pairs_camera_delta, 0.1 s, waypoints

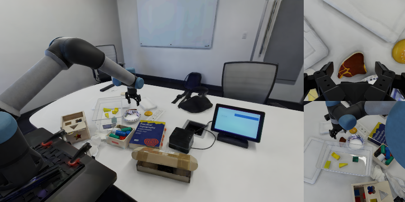R -153 24 1231, 3 88 47, 85 22 -47, 80. Camera 656, -3 -88 -47

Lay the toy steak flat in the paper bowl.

position x=-3 y=+5 z=+3 rotation rx=-0.2 ry=+0.1 rz=+0.3 grip=-1
